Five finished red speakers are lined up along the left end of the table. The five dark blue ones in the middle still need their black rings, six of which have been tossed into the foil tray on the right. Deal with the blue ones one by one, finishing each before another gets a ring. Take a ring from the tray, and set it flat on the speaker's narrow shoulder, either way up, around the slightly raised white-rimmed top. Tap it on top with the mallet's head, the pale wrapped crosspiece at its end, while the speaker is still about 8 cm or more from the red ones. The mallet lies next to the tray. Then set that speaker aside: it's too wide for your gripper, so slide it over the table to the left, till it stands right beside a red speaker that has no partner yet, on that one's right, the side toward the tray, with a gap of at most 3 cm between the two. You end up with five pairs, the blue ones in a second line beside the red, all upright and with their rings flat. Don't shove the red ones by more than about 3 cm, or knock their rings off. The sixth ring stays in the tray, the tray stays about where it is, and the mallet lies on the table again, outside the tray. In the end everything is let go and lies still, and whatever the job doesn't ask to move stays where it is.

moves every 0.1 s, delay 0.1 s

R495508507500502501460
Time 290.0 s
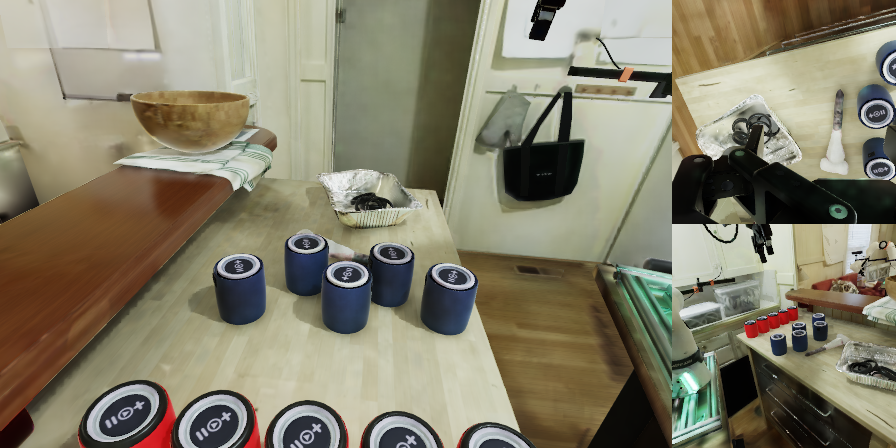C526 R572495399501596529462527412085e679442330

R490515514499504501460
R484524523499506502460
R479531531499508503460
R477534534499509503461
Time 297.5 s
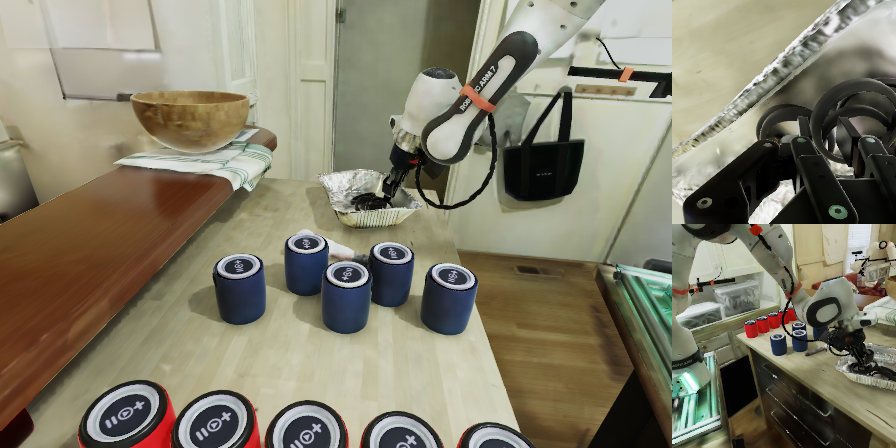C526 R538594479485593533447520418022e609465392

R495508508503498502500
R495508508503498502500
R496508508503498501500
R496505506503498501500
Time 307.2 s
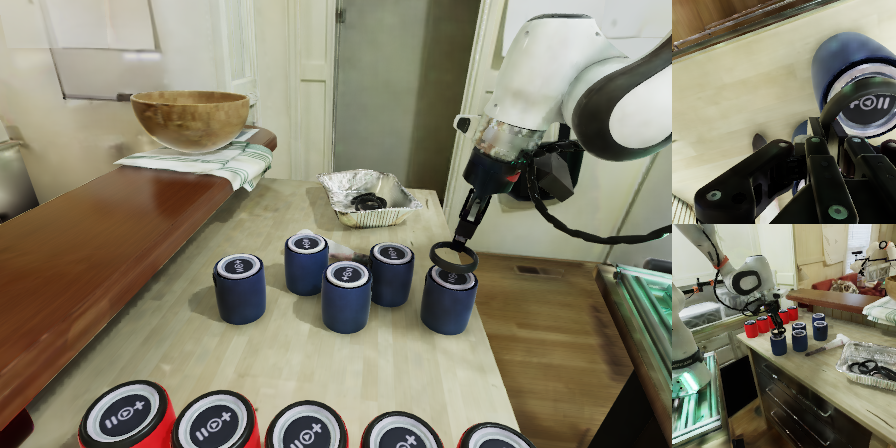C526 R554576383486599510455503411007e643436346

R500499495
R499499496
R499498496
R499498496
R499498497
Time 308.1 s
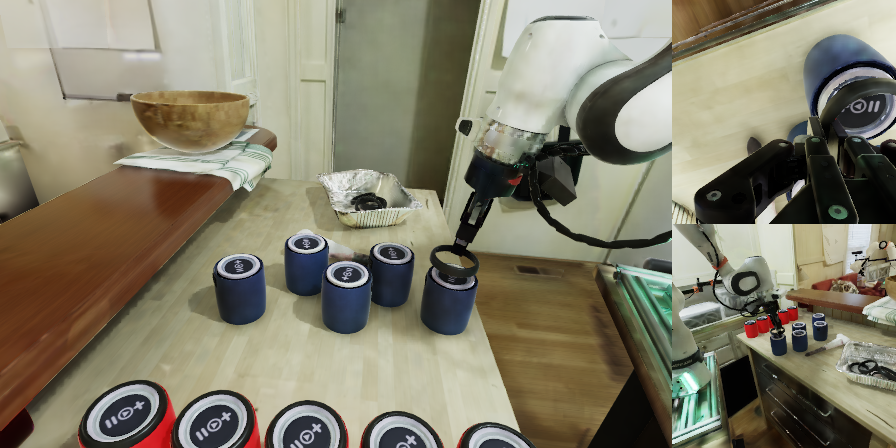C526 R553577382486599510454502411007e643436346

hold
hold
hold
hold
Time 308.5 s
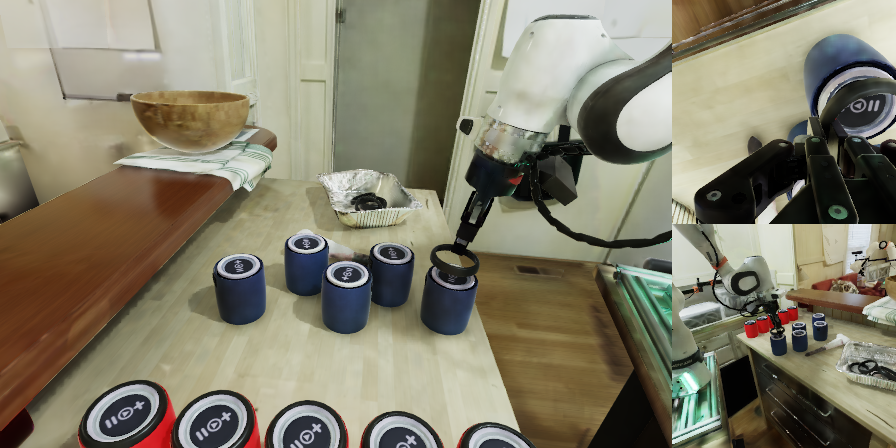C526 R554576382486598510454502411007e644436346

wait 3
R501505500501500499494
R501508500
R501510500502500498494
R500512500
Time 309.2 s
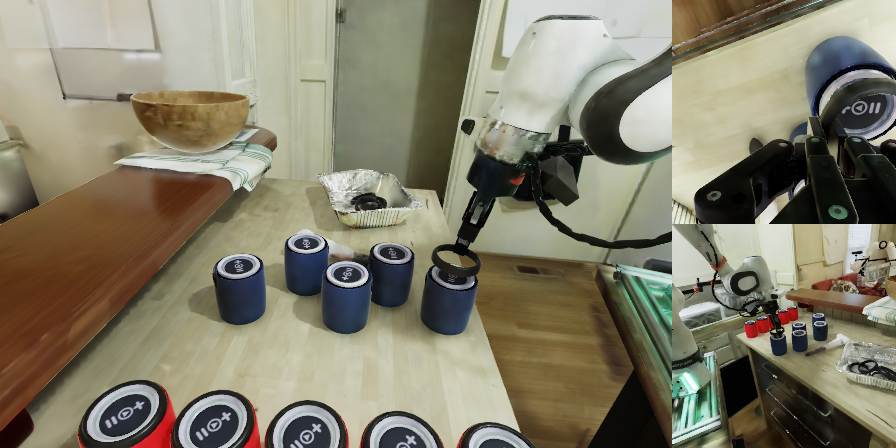C526 R555577382486598511453503412007e644436346

R499514501
R498515502
R497516502
R497514502
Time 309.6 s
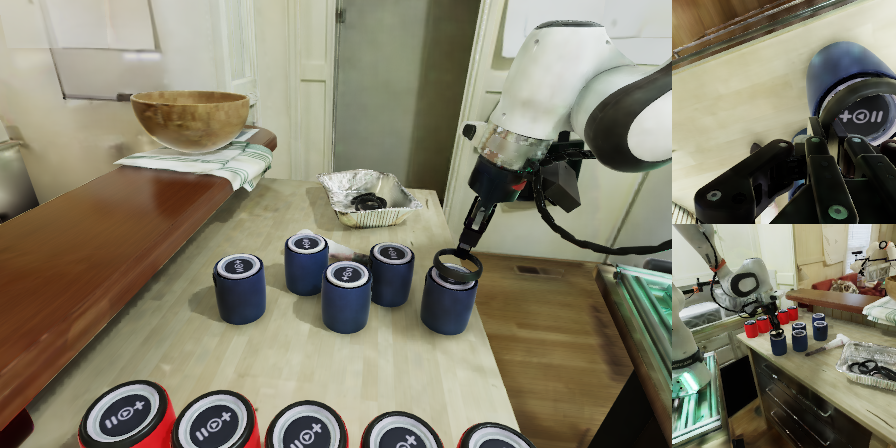C526 R555579382487598512453505412007e643436346

R496511502
R496509502
R496507502
R496506502
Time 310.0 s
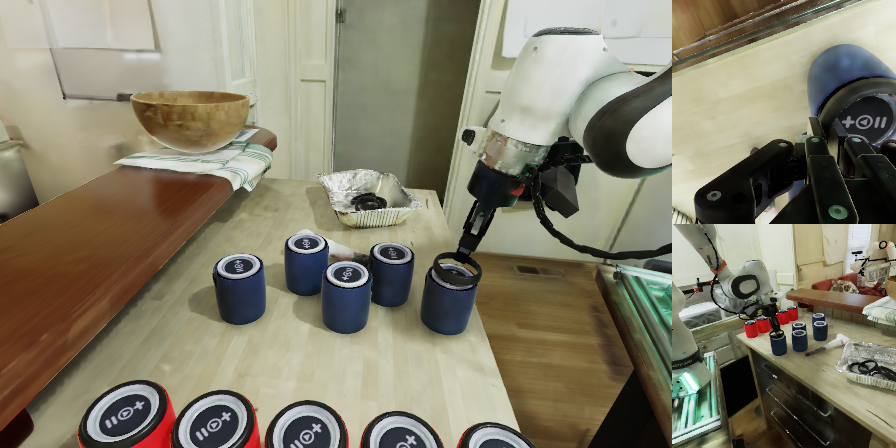C526 R555580382487598512453504412007e641436347

R496506502
R496505502
R496504501
R496502501
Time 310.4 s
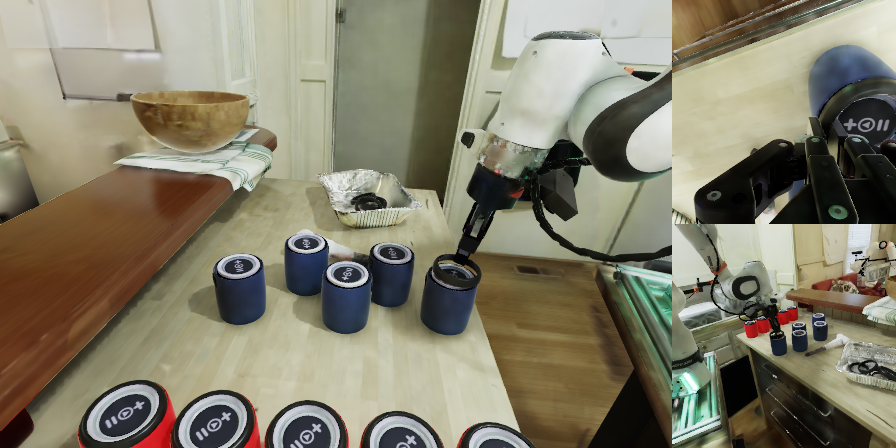C526 R555582382487598512454505412007e640436348

R496500501
R497499501
hold
hold
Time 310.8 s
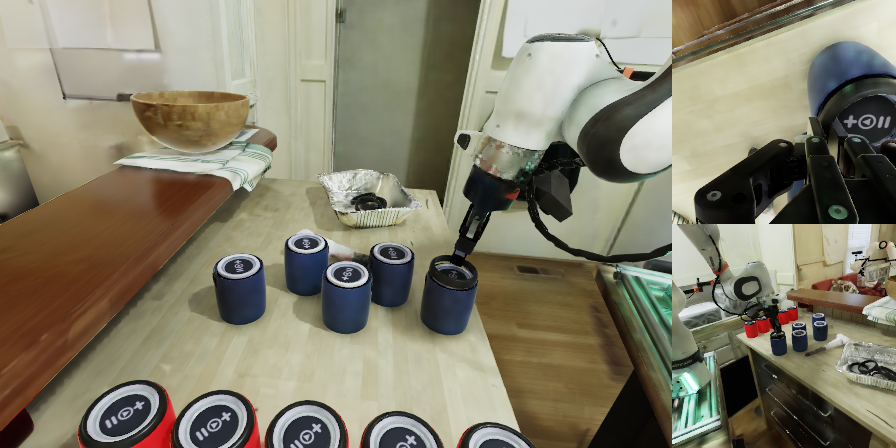C526 R554582382487598512454505412007e638437349

hold
hold
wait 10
R502500500500500500514
R502499500500500500510
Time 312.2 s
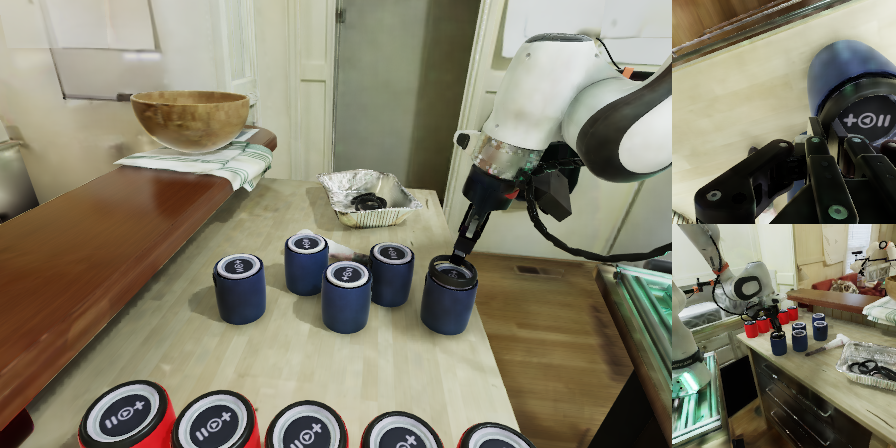C526 R554582382487598512454505412007e638437349

R501499500500500500509
hold
hold
hold
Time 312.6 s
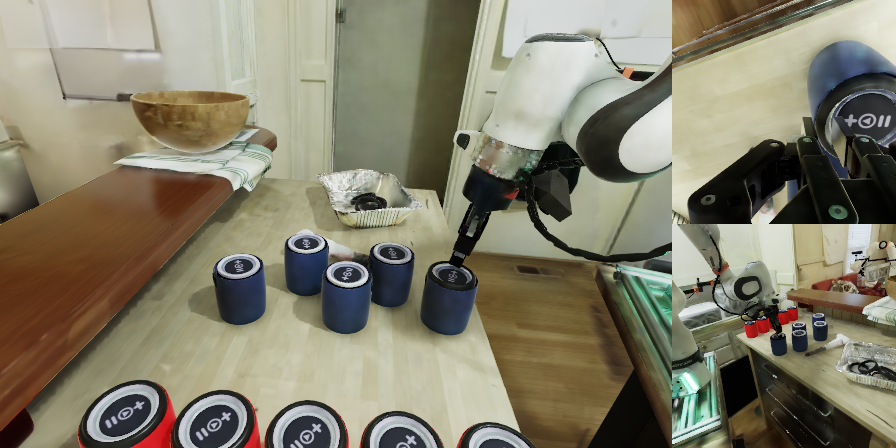C526 R554581382487598512453505412016e639436348

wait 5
R501490499
R501480499
R490475508499498499540
R478473517498497498540
R473477520498496498537
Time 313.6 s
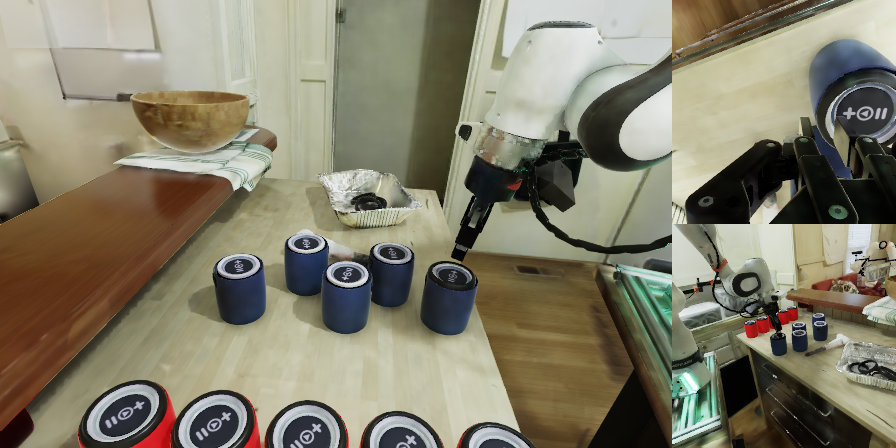C526 R554576384488599512453505412029e642436347

R465487525497496498528
R460497528497496497518
R456505530496496496509
R461510525496497496500
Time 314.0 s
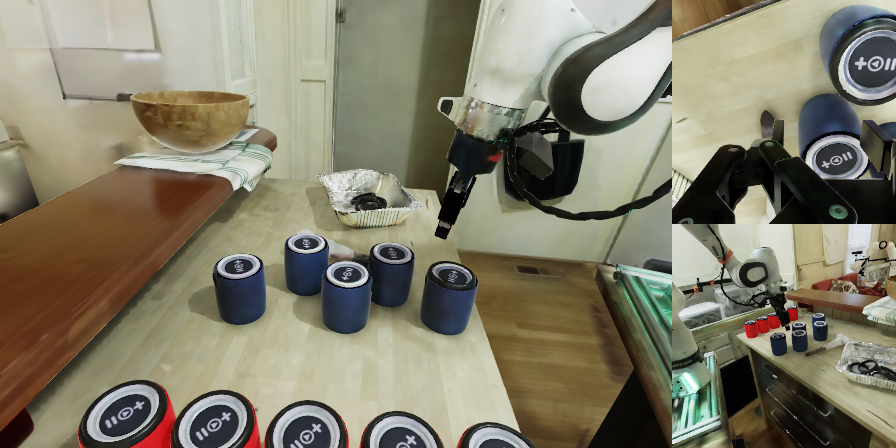C526 R546570390489599511456505411057e640436349

R459513528496497496500
R458513530496496496500
R454512535496496496500
R461512530496497497500
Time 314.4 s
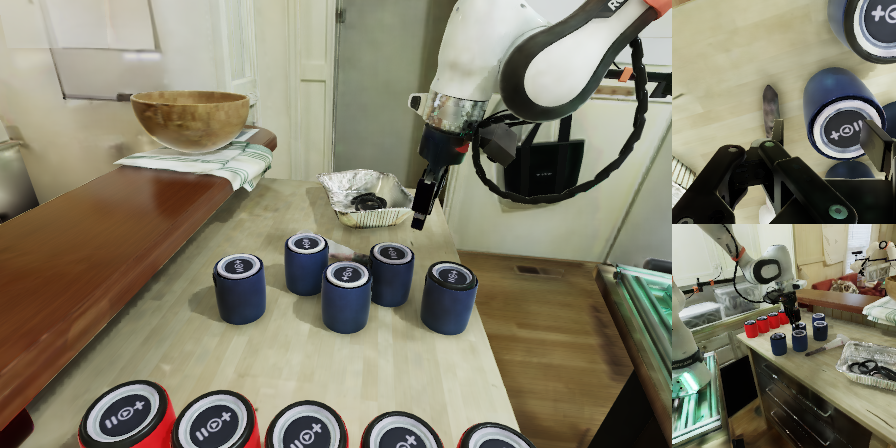C526 R537570397492599508458504409057e632438355

R460513531496497497500
R459513531496497496500
R455512534495496496500
R461512529496497497500
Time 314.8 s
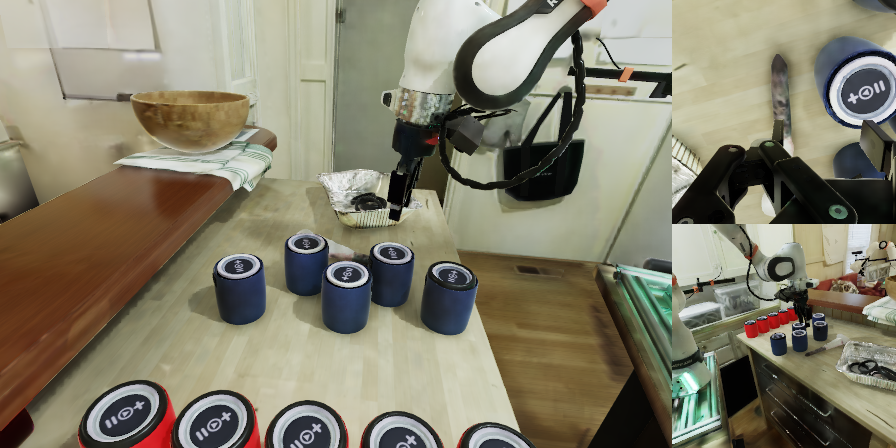C526 R528569405495600506460504409057e624442360

R459515531496497497500
R458517532496497497500
R454517535495496496500
R461517529496497497500
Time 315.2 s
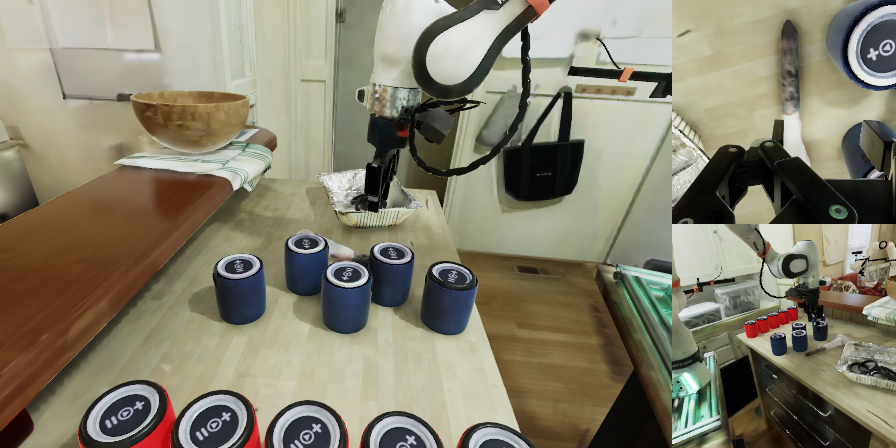C526 R519569412497600504462503408057e616446366

R465528527496497498500
R470537523496498498500
R473541520497498498500
R476541519497498498500
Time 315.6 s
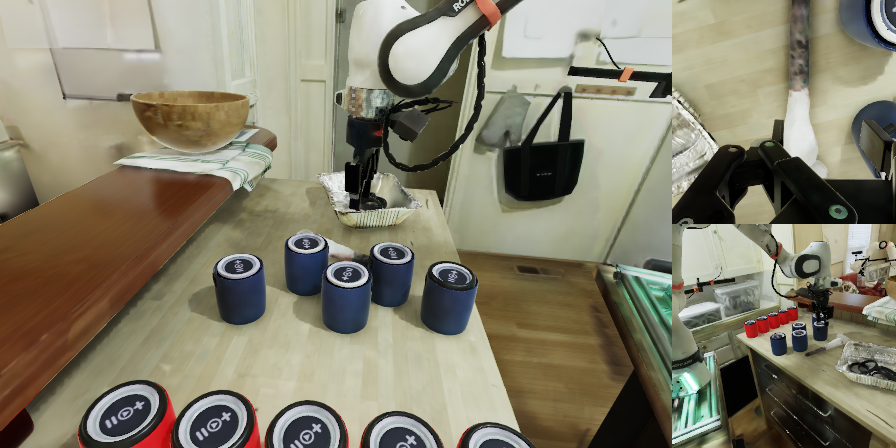C526 R512574418499600502463502407057e609452371

R480535516498498499500
R485531513
R489528510
R491526508
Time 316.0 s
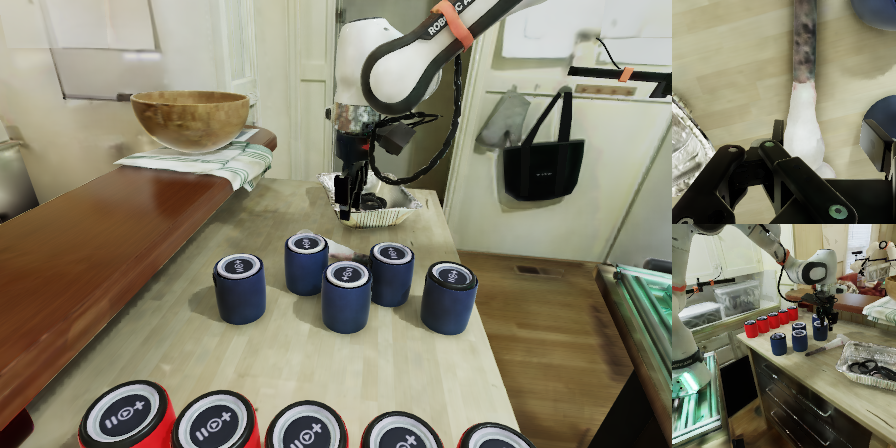C526 R509580420500600501463501407057e604457375

R492525508
R493525508
R492525508
R492525508
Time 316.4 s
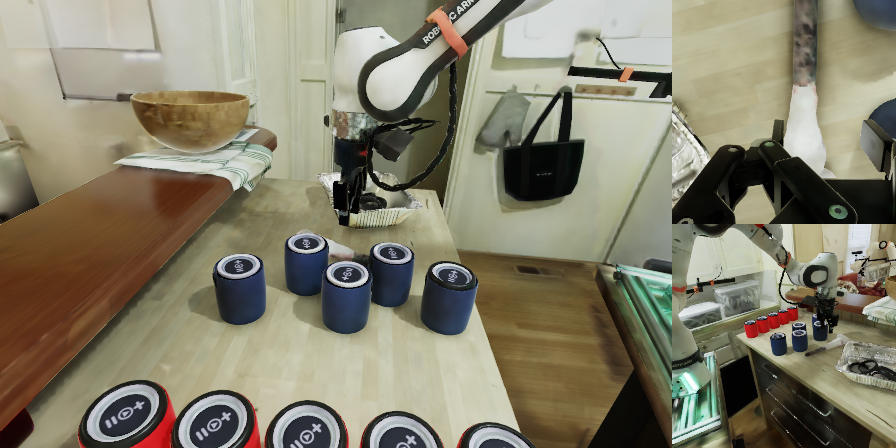C526 R509583420501600500463500407057e603459376

R492523509
R492521509
R492518509
R492516508
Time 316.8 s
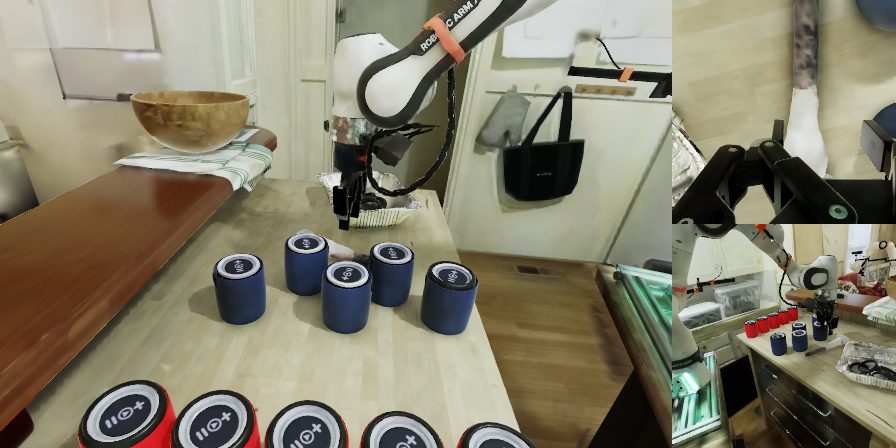C526 R509585420501600500463500407057e602460376

R492516508
R493515507
R495511506
R497506504
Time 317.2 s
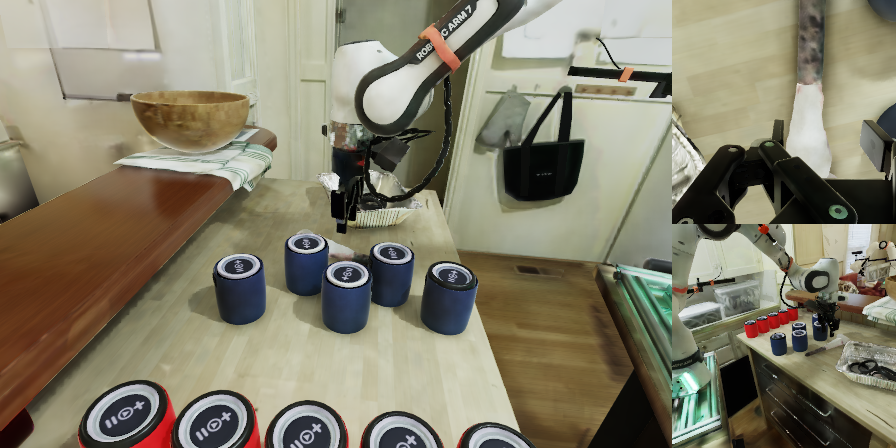C526 R507589421500600500464500407057e600462377

R499501502
R500497500
R501496499
R502496498
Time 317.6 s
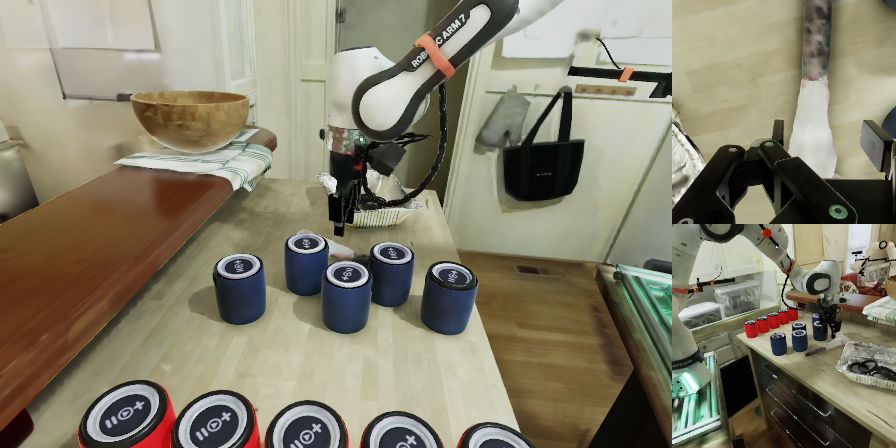C526 R506589422500600501465500406057e599463378

R503497498
R503498498
R503498498
R503498498
R503498498
R503498498
R503498497
R503498497
R503499497
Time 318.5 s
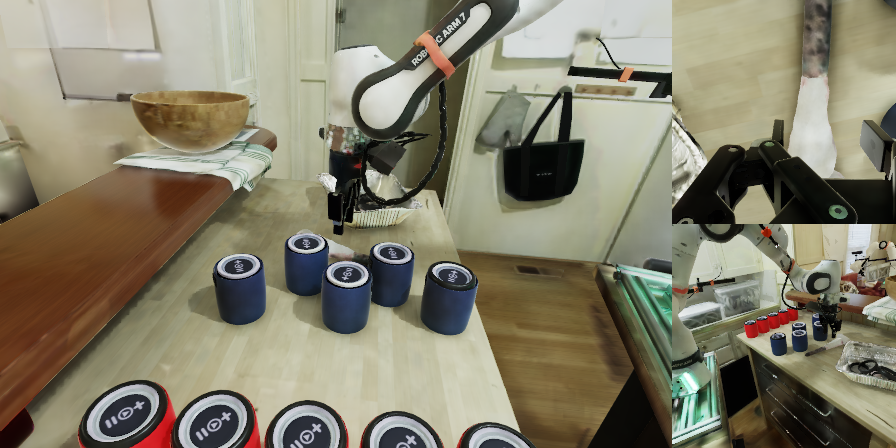C526 R506589422499600501465500406057e599463378

R503500498
R503500499
R502500500
hold
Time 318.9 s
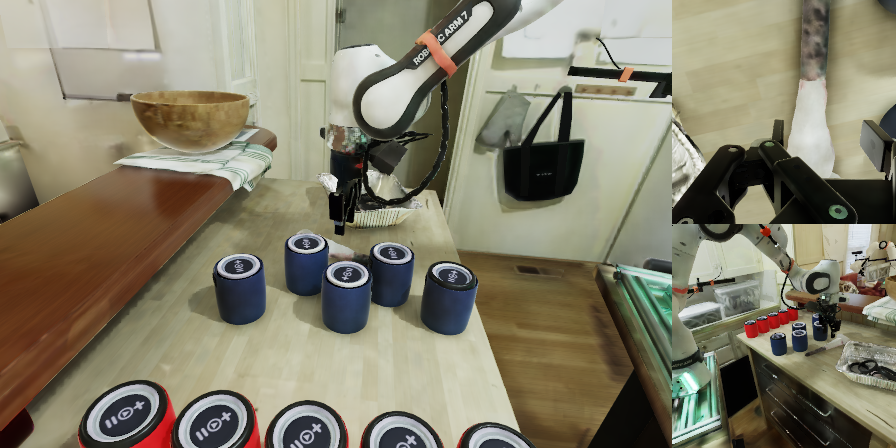C526 R507589422500600500465500406057e600462378

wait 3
R497511500
R494521501
R494531501
R492536502
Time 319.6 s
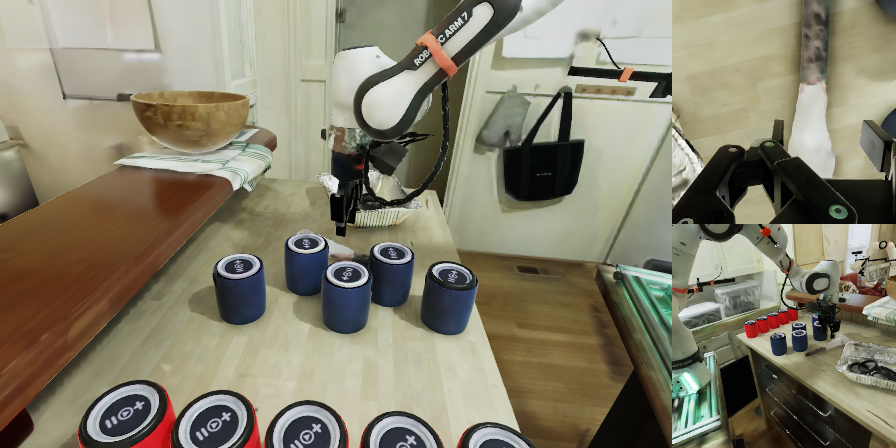C526 R508591421501600500465500406057e599463378

R489537504
R488532505
R487528506
R486523507
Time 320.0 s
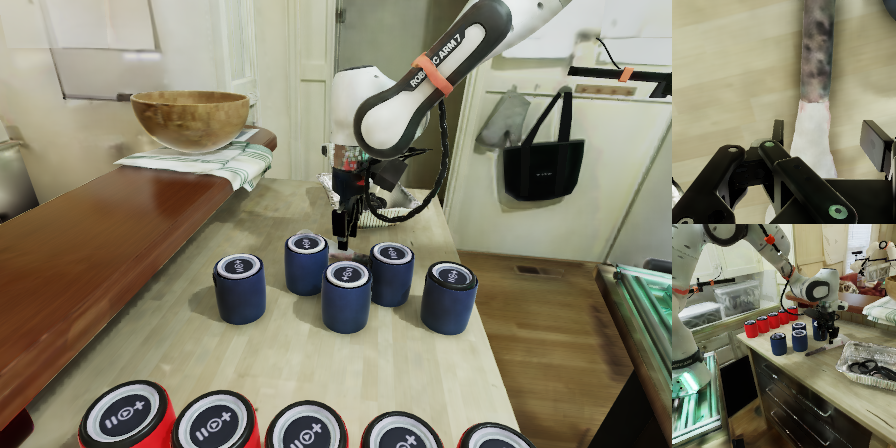C526 R509599420502600499465500406057e597466380

R486520508
R486519508
R486519508
R487519508
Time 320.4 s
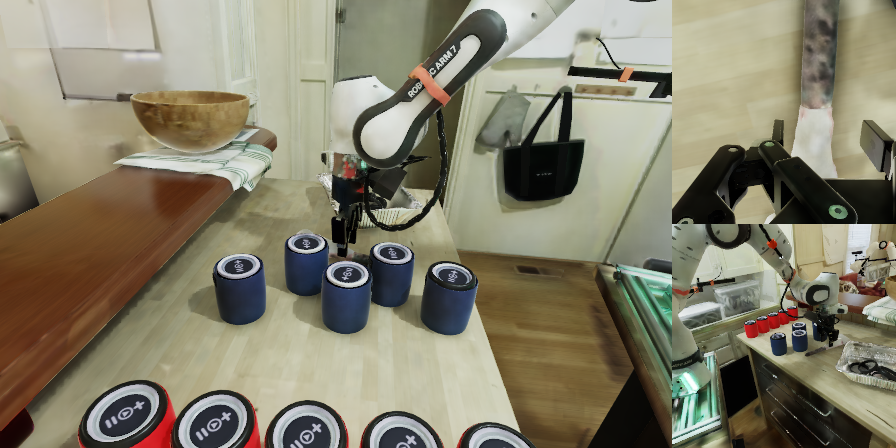C526 R508602420502600499466499406057e596468381

R487518508
R487516508
R487513508
R487511508
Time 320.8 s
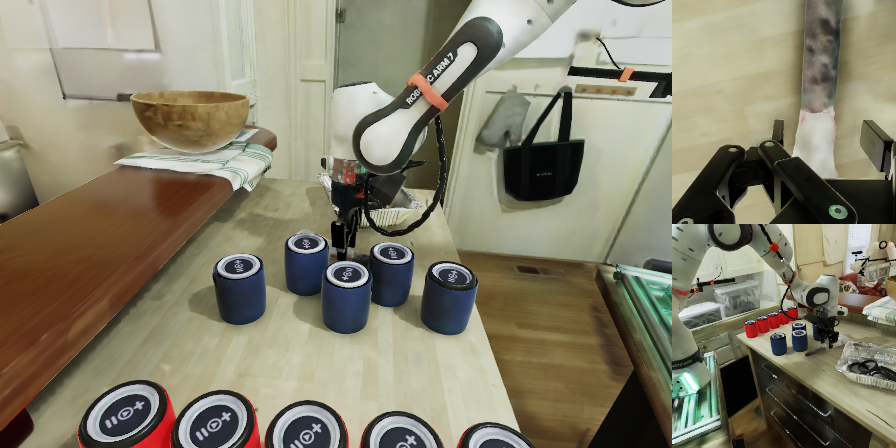C526 R508604420502600498466499406057e595469381

R488509508
R488509508
R490509507
R492508505
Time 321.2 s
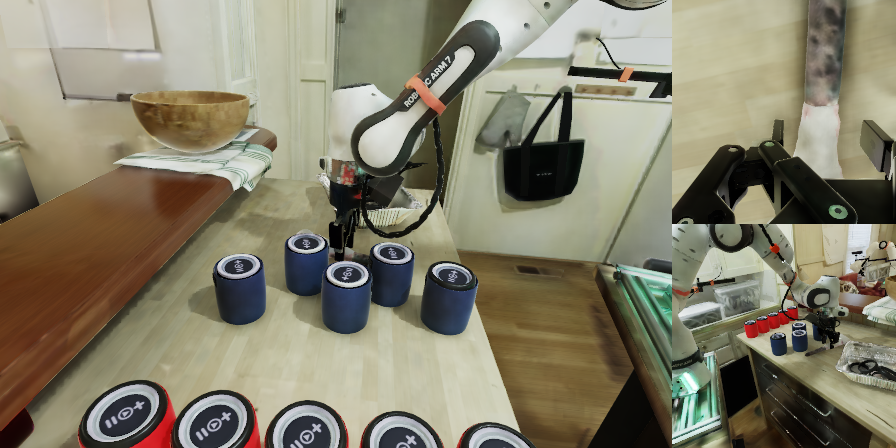C526 R506605422500600500465500406057e594471382

R495505502
R498501500
hold
R501497500
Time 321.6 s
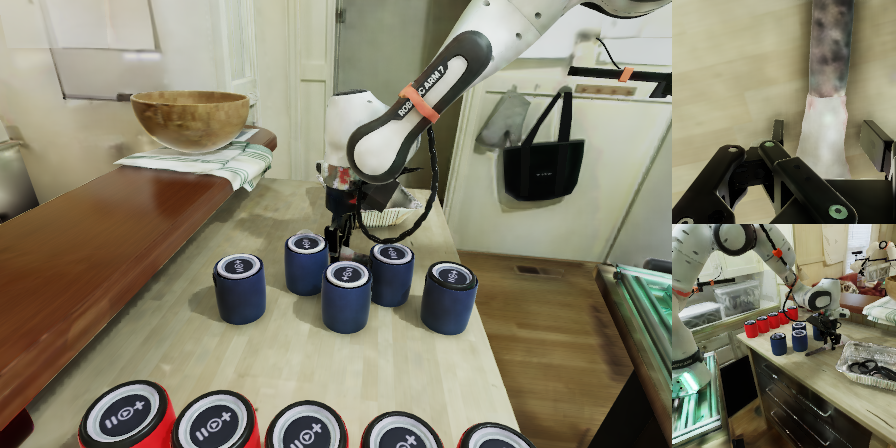C526 R505607422500600500465500406057e593473382

R502497500
R503497500
R503498499
R503498499
R503498498
R503498498
R503498498
R503498498
R503498498
R503498498
R503498498
R503499499
R502499499
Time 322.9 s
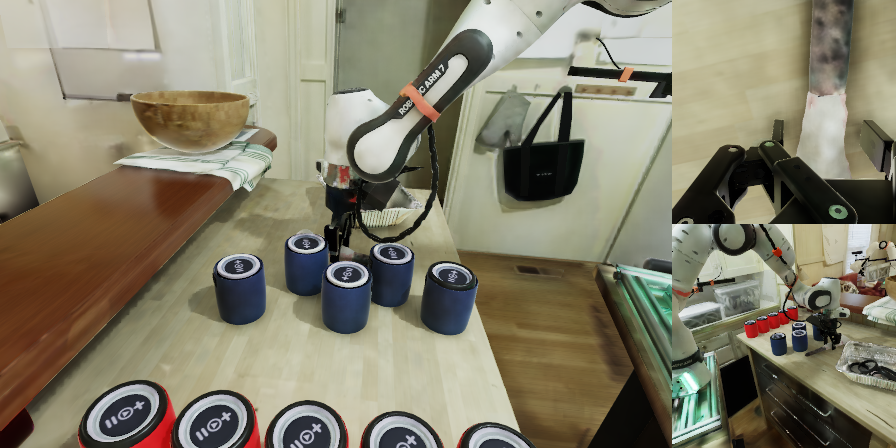C526 R505606422500600501465501406057e593472382

hold
hold
R500500500499499500460
R500500500499499500460
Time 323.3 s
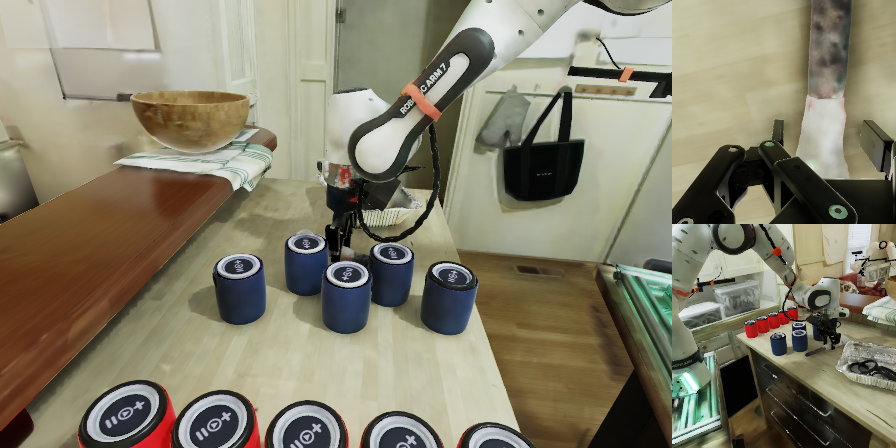C526 R505606422500600501465501406053e593472381

R500500500499499500460
R500500500499499500460
R499500500499499500464
R499500500499499500464
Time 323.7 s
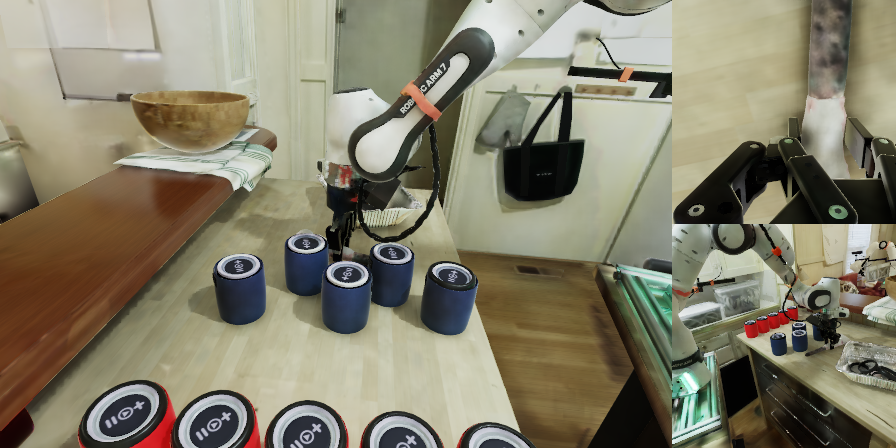C526 R505606422500600500464500407036e593472382

R499500500500499500464
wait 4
R500488499
R502476498
R502453498499500498490
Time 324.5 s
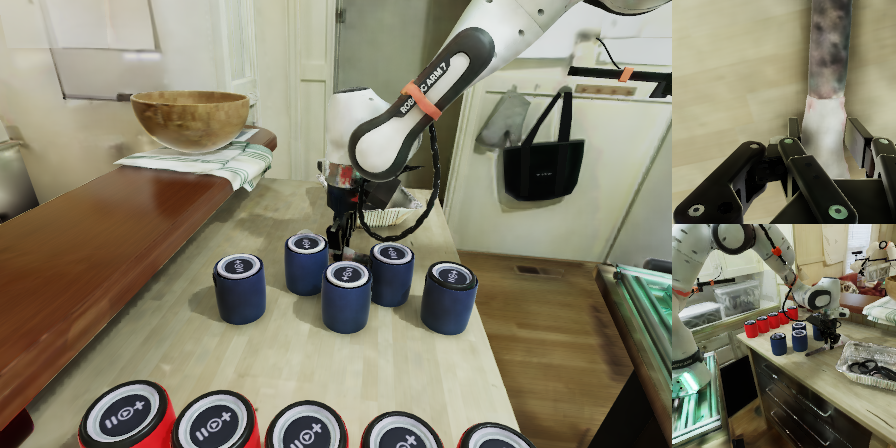C526 R506606422501600500466500406036e594471381

R502432499
R502417500499501497490
R501410500499501497490
R507413494498501497490
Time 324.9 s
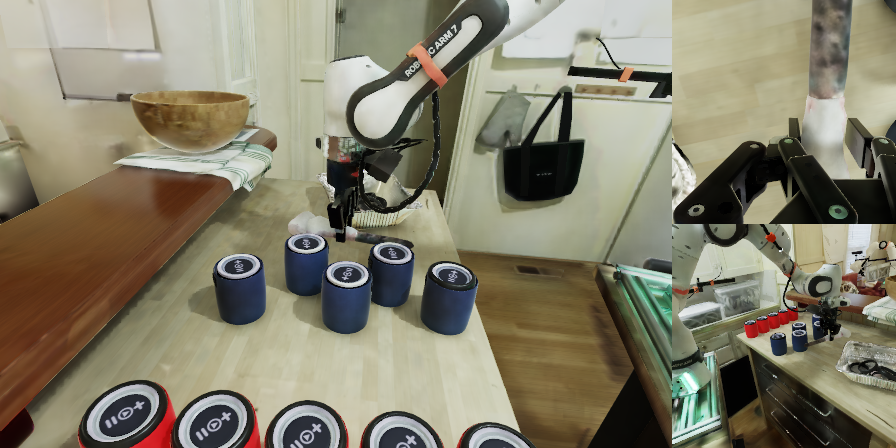C526 R507587422505600500466501406036e599464378

R512419488497501497490
R522443479497501497490
R529464473497501497490
R535481469497501498490
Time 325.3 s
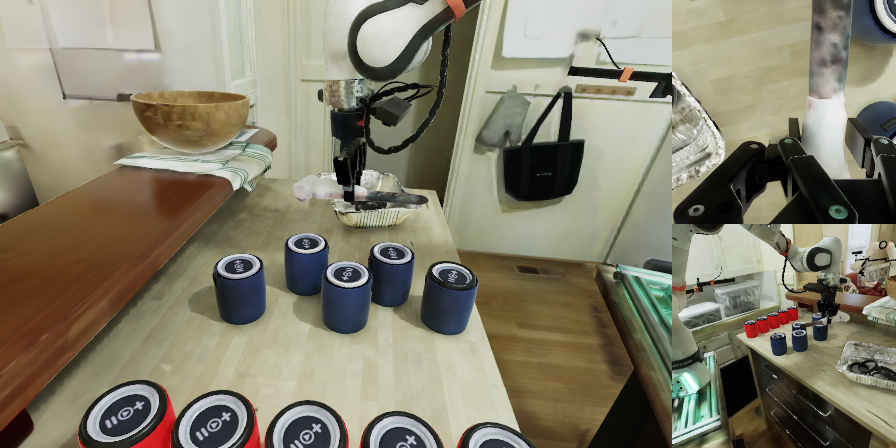C526 R512566418510599498467502406036e606455373

R529492475
R531496474498502500490
R532497473499502500490
R536498469499503500490
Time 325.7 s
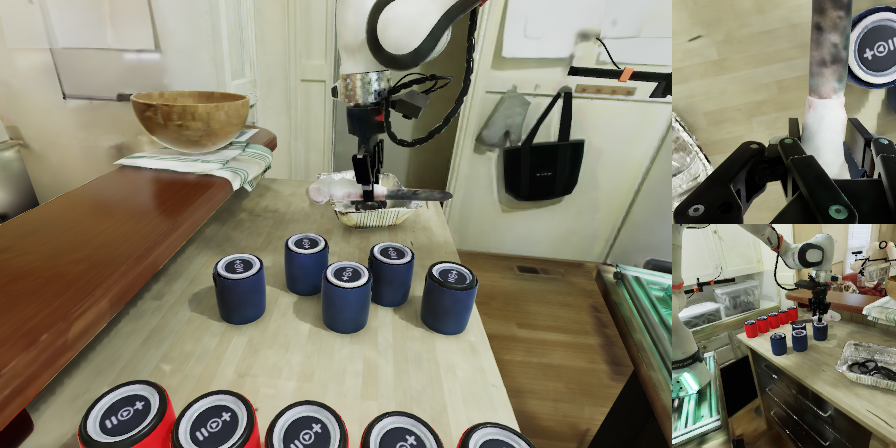C526 R521566411515599496467501405036e612450369

R527497475500503501490
R527496474500503502490
R528496473500504503490
R531497470500504502490
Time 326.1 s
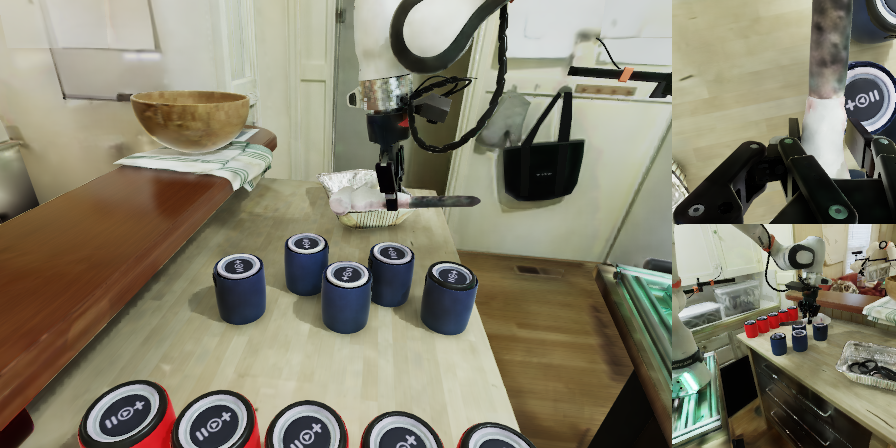C526 R531567403518598494468500405036e617445365

R524497476501504503490
R525496475501504503490
R526496473501504503490
R530497469501505503490
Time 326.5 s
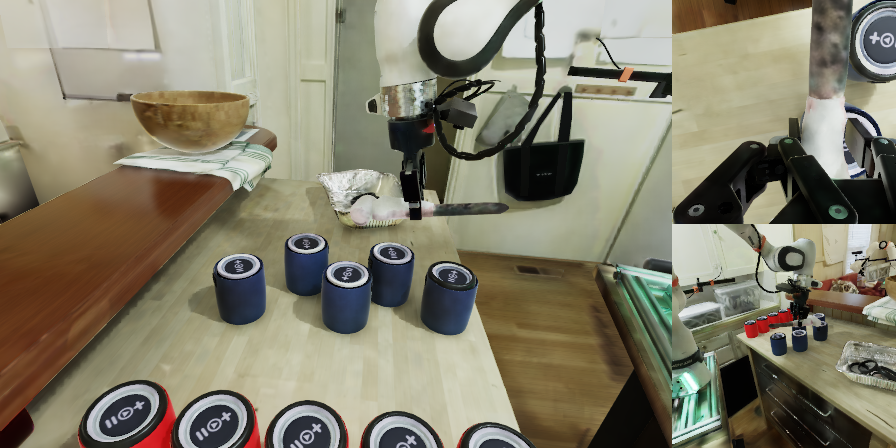C526 R541567396521598493469500405036e623442360

R523496475501505503490
R524496474501505503490
R525496473501504503490
R528497470501504503490
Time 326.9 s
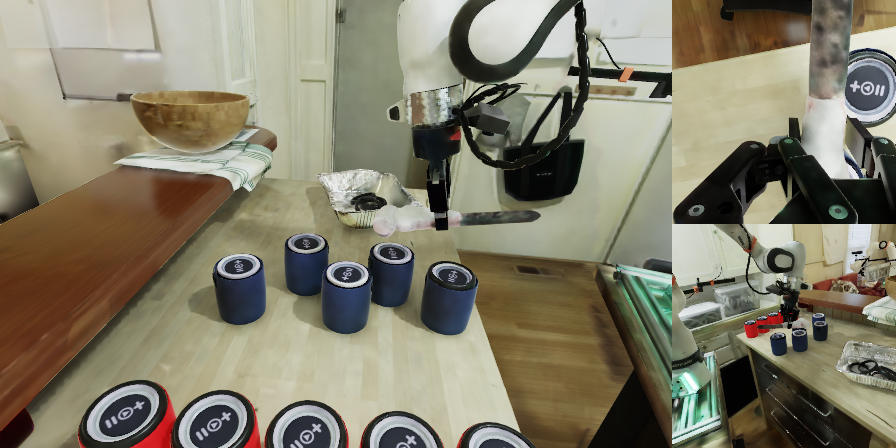C526 R550568388523597492469500405036e629439356

R521497476502504503490
R522496475502505503490
R523496474502505503490
R527497470501505503490
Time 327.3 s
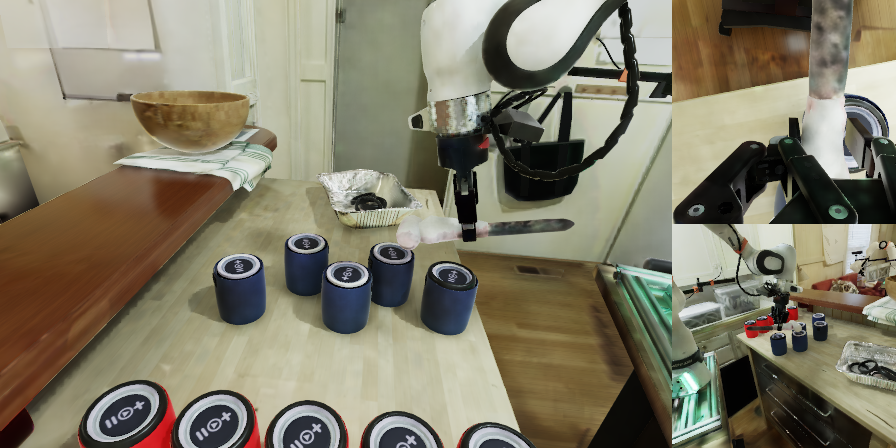C526 R560569381526596492469500405036e636437351

R520496476501505504490
R521496475501504504490
R519495477502504504490
R518496477502504504490
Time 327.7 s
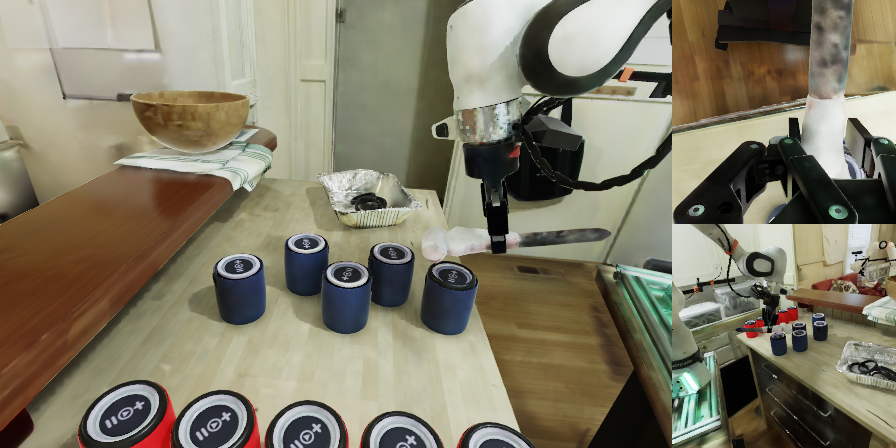C526 R569570373528595490469500405036e642436346

R516496478502504504490
R511495482502505504490
R507495485502505504490
R503495488501505504490
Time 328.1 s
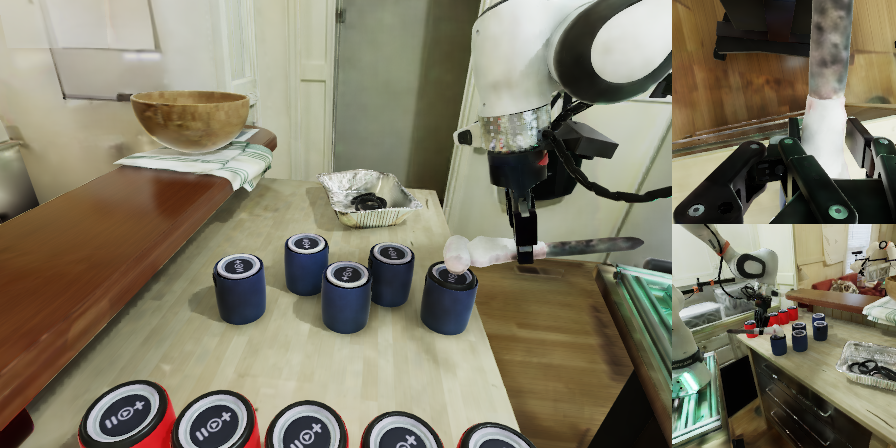C526 R576570368529595491469500405036e648436343

R501495489501504504490
R499495490501504504490
R499494490501504504490
R498494490501504504490
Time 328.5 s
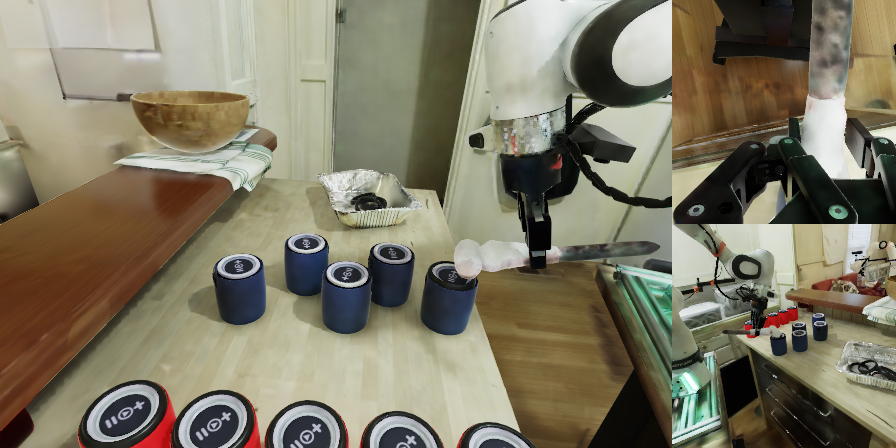C526 R579571366530595490469500405036e651436341

R498494490501504504490
R497494491501504504490
R495494493501504504490
R492493495501504504490
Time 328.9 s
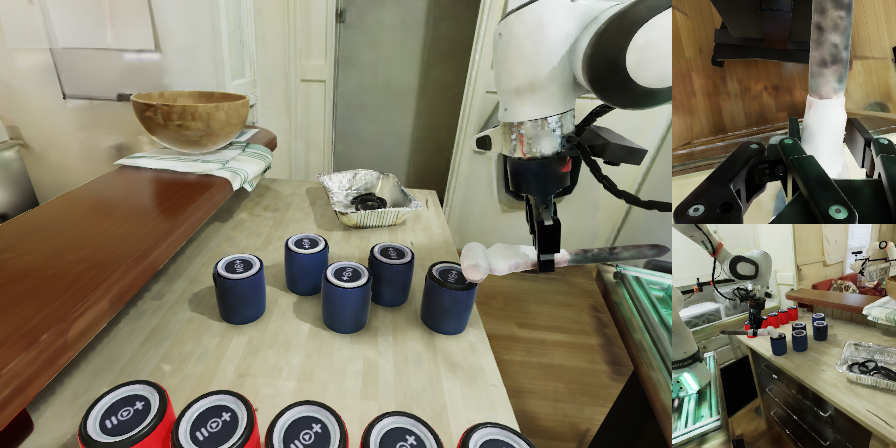C526 R581571364530595490469500405036e653436340

R491493496501504504490
R490493496501504504490
R491494497501503503490
R493496498501502503490
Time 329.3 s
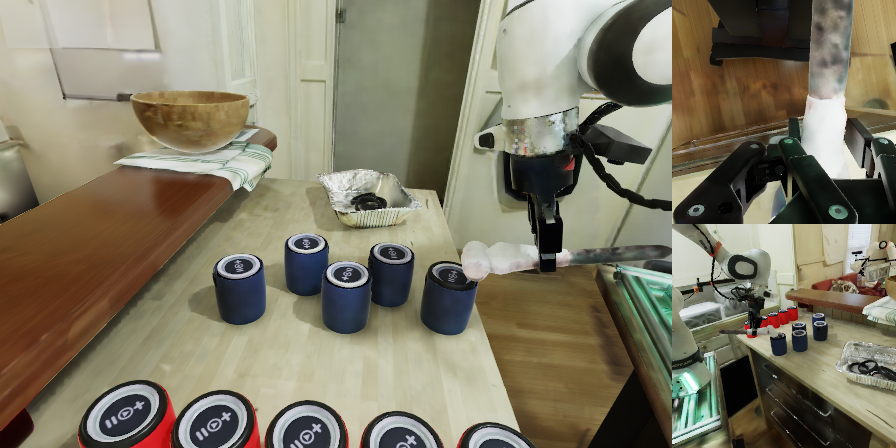C526 R580569363528596490466500406036e654436339

R495498500
R497501501
R499502501
R500503501
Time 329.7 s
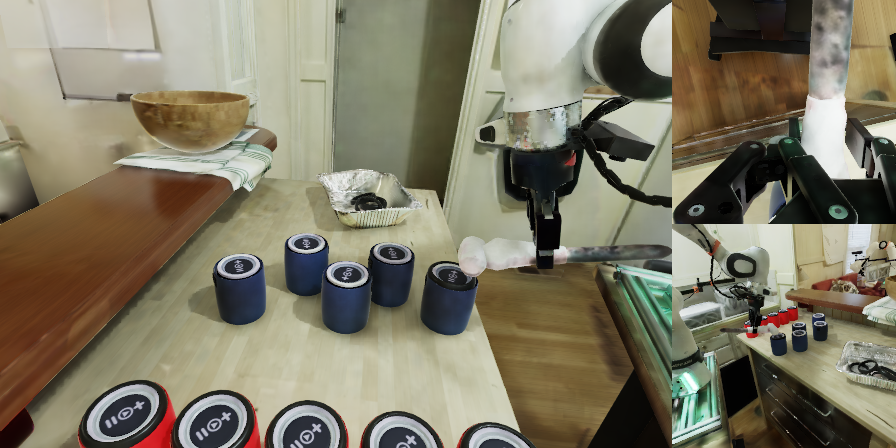C526 R578568363526596491465500406036e655436339

R500503501
R500502501
hold
hold
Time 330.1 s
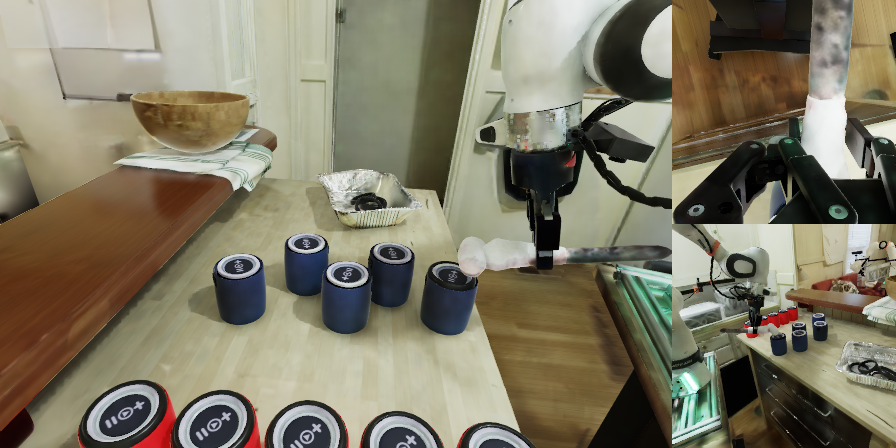C526 R579569363526596490465500406036e655436339

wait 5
R499503500
R499506500
R500507500
R500509500
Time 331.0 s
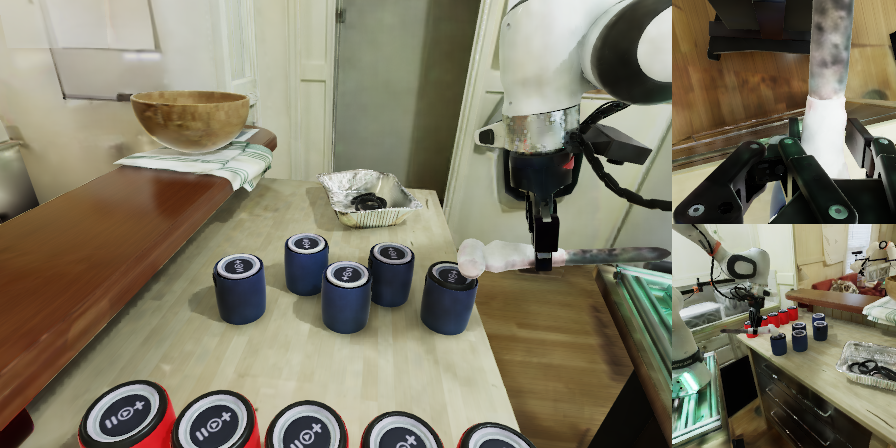C526 R578570363526596490465500406036e654436339

R501510500
R501509500
R501509500
R501509500
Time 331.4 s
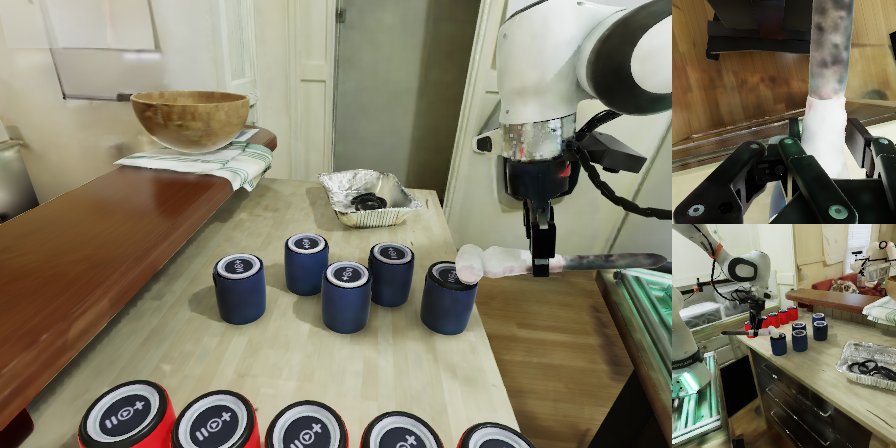C526 R578573363526596490465499406036e652436341

R501509500
R501509500
R501510500
R501509500
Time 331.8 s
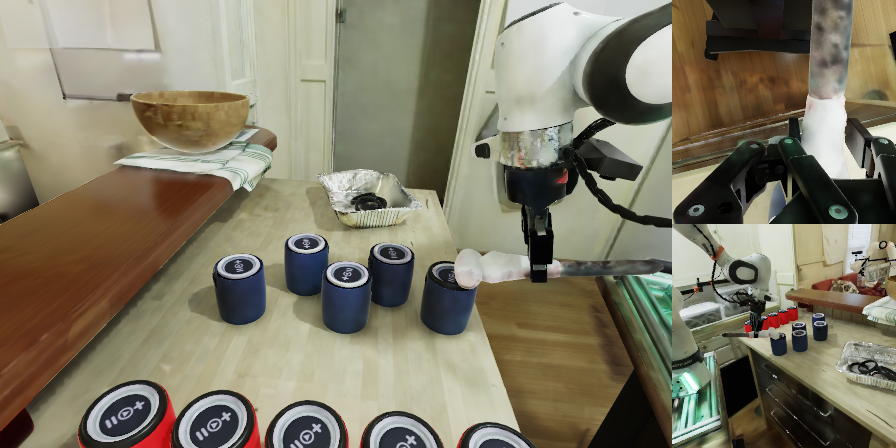C526 R578575363526596490465499406036e650436341

R501511501
R501513501
R500513501
R500513501
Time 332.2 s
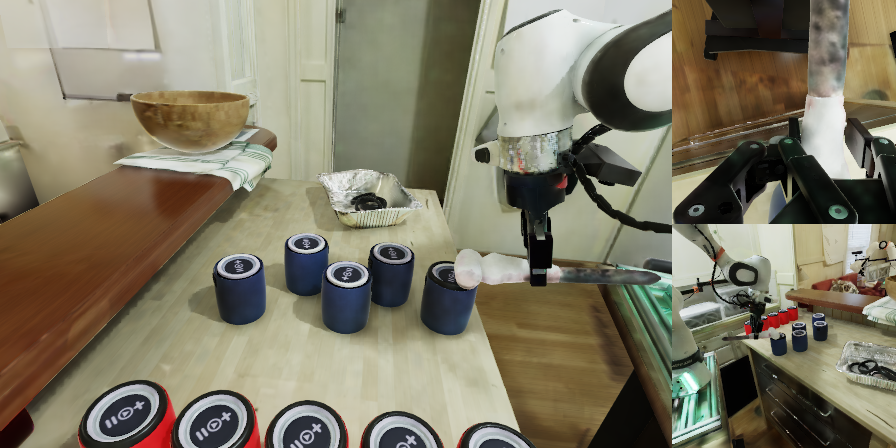C526 R578577363525596490465499406036e649436342

R500513501
R501513501
R501507501
R501501501
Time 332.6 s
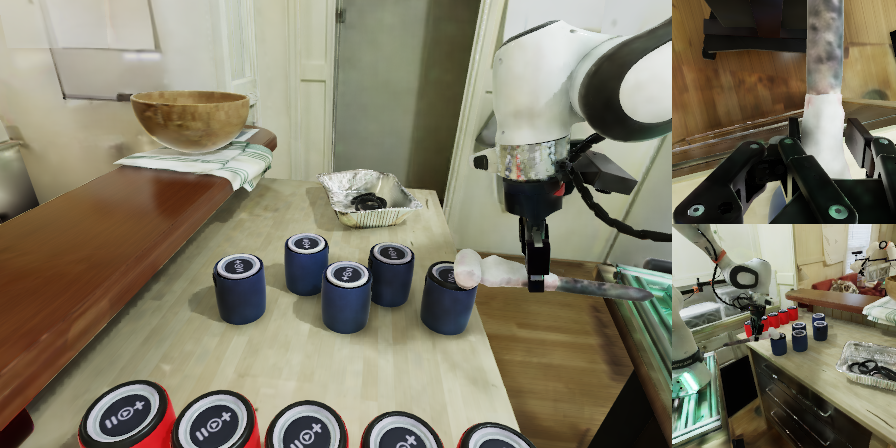C526 R578579363525596489465499406036e647436343

R500496501
R501493501
R501490501
R501487501
R501484501
R501481501
